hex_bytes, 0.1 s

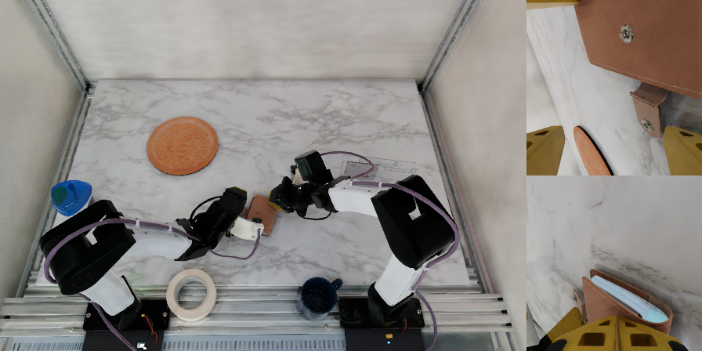R 34 912 453, -67 72 19, 68 70 -22, 0. L -60 905 439, 30 61 73, -28 79 -54, 62. Camera 944, 1 86 51, 100 -1 0

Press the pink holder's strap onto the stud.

8018037FD800800800FFF8097FB807800800800552
